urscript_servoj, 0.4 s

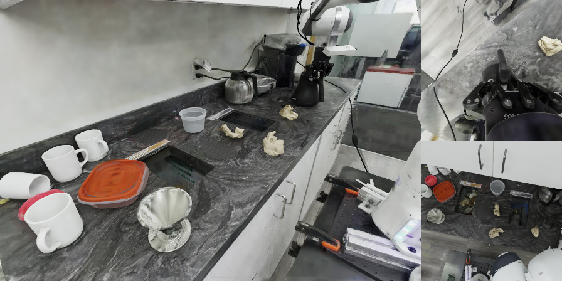R joints -26 31 -32 -92 19 120 -30, 426 -542 124, 2 -1 -100, 57 82 1, 46. Camera 134 575 402, 59 -64 -50, -75 -66 -4
servoj([-0.4487, 0.5489, -0.5632, -1.5985, 0.3402, 2.0892, -0.5252])
rq_move(122)

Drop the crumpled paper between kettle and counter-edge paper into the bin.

servoj([-0.3248, 0.2982, -0.5631, -1.7888, 0.1906, 2.0778, -0.6451])
rq_move(5)
